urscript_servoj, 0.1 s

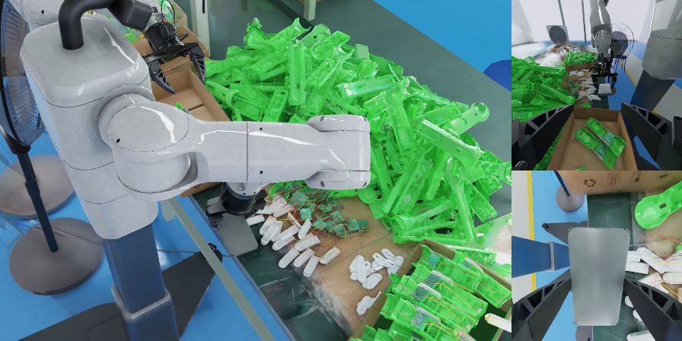R joints -2 -58 -47 -118 75 36 -5, 217 -55 61, -8 24 -97, 99 -6 -10, 74. L joints 2 3 27 -100 -58 -23 -71, 269 244 261, -1 -90 -43, -100 0 0, 88. Camera -205 -829 1141, 37 59 -71, 85 -53 0
servoj([-0.0323, -1.0059, -0.8219, -2.0515, 1.3113, 0.6223, -0.0825]) # right
rq_move(45) # right
servoj([0.0351, 0.0545, 0.4715, -1.7370, -1.0056, -0.4060, -1.2323]) # left
rq_move(4) # left

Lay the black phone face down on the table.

servoj([0.0713, -1.0340, -0.9221, -2.1046, 1.3357, 0.7373, -0.1516]) # right
rq_move(161) # right
rq_move(0) # left
